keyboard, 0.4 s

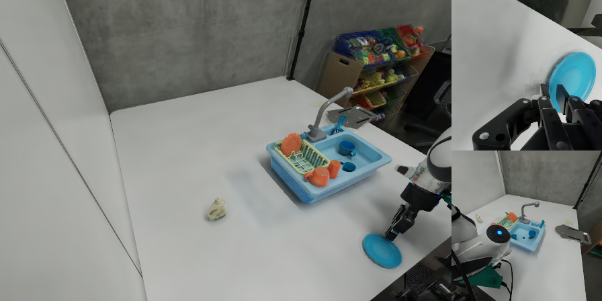R 503 614 330, -30 90 -33, -61 -44 -66, 18. Camera 640, 1 66 75, 100 -2 0

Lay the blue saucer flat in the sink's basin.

> d1 f9 x1
